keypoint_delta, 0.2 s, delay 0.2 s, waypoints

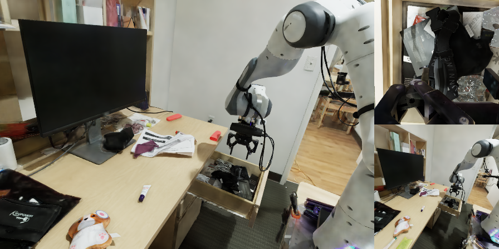R 316 545 898, -4 99 -11, -92 0 39, 72. Camera 549, 5 41 91, 99 -12 0

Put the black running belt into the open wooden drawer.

R503492491508499495501503500
